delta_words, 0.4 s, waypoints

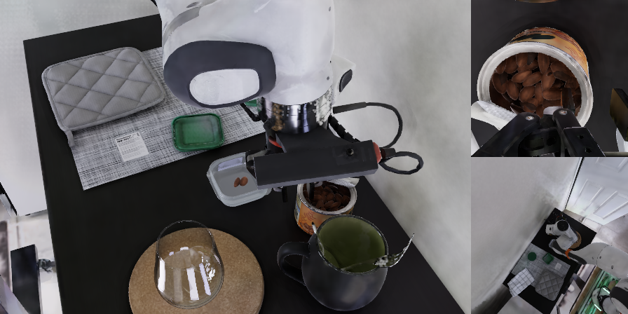R 90 558 448, 11 99 5, -99 12 -6, 30. Camera 621, 0 73 68, 100 0 0

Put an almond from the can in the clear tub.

R right 12 up 36 near 2 tipaway 1 cw 11 tipleft 2 close 6
